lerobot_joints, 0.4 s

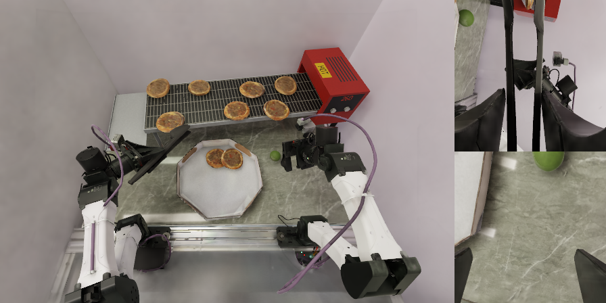R joints 3 55 54 -49 -12 -8, 240 -256 198, 61 25 -75, 30 -95 -7, 85. L joints 20 38 32 -16 61 -77, 222 208 276, 72 -67 -18, 21 -4 98, 31. Camera -121 -3 856, 51 -1 -86, -1 -100 1
{"right_j1.pos": 3.3, "right_j2.pos": 54.7, "right_j3.pos": 53.8, "right_j4.pos": -48.6, "right_j5.pos": -12.4, "right_j6.pos": -7.6, "right_grip.pos": 100, "left_j1.pos": 19.5, "left_j2.pos": 38.1, "left_j3.pos": 32.5, "left_j4.pos": -16.1, "left_j5.pos": 61.2, "left_j6.pos": -76.8, "left_grip.pos": 36}

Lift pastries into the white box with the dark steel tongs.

{"right_j1.pos": 3.3, "right_j2.pos": 54.7, "right_j3.pos": 53.8, "right_j4.pos": -48.6, "right_j5.pos": -12.4, "right_j6.pos": -7.6, "right_grip.pos": 100, "left_j1.pos": 20.8, "left_j2.pos": 37.4, "left_j3.pos": 25.1, "left_j4.pos": -7.7, "left_j5.pos": 63.2, "left_j6.pos": -74.4, "left_grip.pos": 44}
